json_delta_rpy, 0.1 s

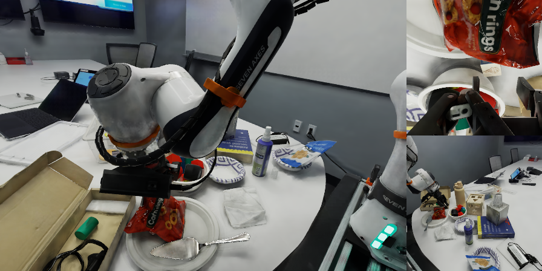R 468 315 80, 26 -39 -88, 78 63 -5, 50. Camera 75 565 446, 63 -65 -43, -70 -71 6

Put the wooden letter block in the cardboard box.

{"arm": {"position": {"x": 2.7, "y": -3.5, "z": -7.1}, "rotation": {"roll": 0.1, "pitch": -0.1, "yaw": 0.2}}}
